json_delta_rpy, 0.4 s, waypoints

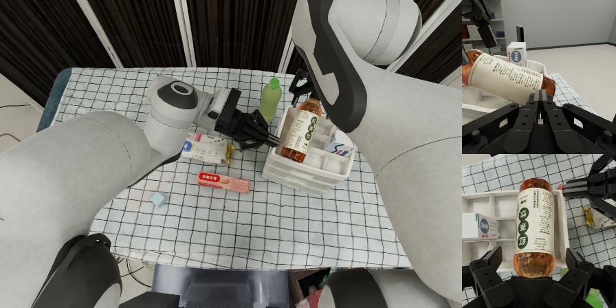R 625 -184 304, -25 7 -97, 29 96 -1, 82. L 546 -94 258, -22 -94 -26, -97 23 1, 1. Camera 261 -10 861, 36 3 -93, 10 -99 0

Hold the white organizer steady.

{"right": {"position": {"x": -10.4, "y": 3.1, "z": -36.9}, "rotation": {"roll": 0.4, "pitch": -0.2, "yaw": 0.0}}, "left": {"position": {"x": -0.2, "y": -4.7, "z": -28.0}, "rotation": {"roll": 0.0, "pitch": -0.2, "yaw": 0.2}}}
